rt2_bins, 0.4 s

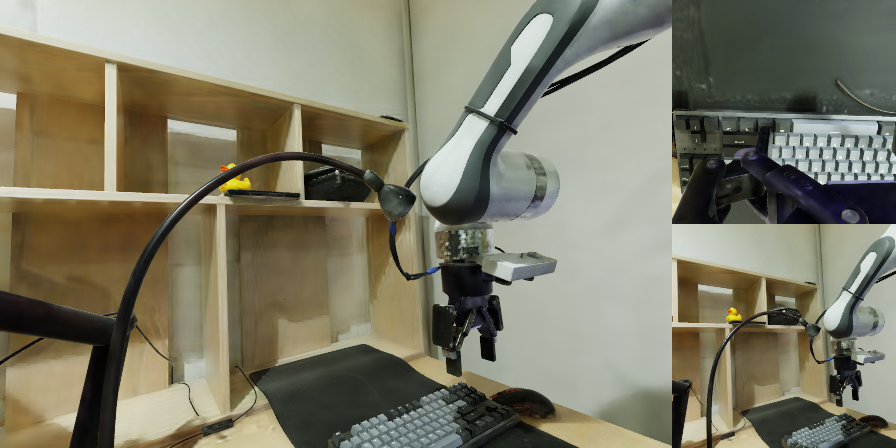R 517 -114 168, -1 1 -100, 2 100 1, 87. Camera 239 328 370, 82 -57 7, -57 -82 -5

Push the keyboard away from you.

0 128 127 105 127 128 126 0
